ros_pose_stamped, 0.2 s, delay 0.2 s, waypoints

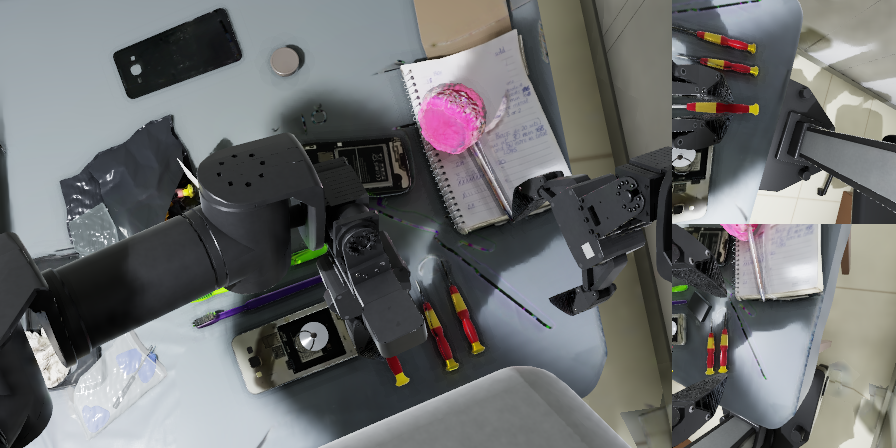R 313 -202 82, -7 30 -95, -97 -24 0, 92. L 240 -29 60, -49 -15 -86, -27 96 -1, 11. Camera 155 42 1146, 21 -3 -98, -14 -99 0
right_pose: {position: {x: 0.3125, y: -0.2022, z: 0.0823}, orientation: {x: -0.777, y: 0.609, z: 0.123, w: 0.099}}
right_gripper: {position: 0.0919}
left_pose: {position: {x: 0.2397, y: -0.0291, z: 0.0595}, orientation: {x: 0.133, y: -0.955, z: 0.041, w: 0.263}}
left_gripper: {position: 0.0108}

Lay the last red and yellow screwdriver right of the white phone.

right_pose: {position: {x: 0.3125, y: -0.2020, z: 0.0824}, orientation: {x: -0.777, y: 0.610, z: 0.123, w: 0.095}}
right_gripper: {position: 0.0920}
left_pose: {position: {x: 0.2297, y: -0.0315, z: 0.0191}, orientation: {x: 0.109, y: -0.958, z: 0.030, w: 0.263}}
left_gripper: {position: 0.0036}
